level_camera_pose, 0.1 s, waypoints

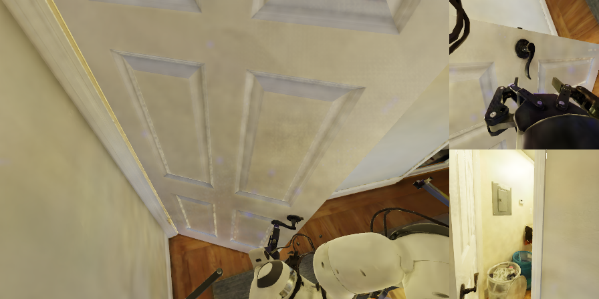R 222 967 293, 31 44 84, -14 90 -42, 88. Camera 1101, 0 79 62, 100 0 0
R556742323531544584486590458088

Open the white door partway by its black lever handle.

R559736318528542586489591459088
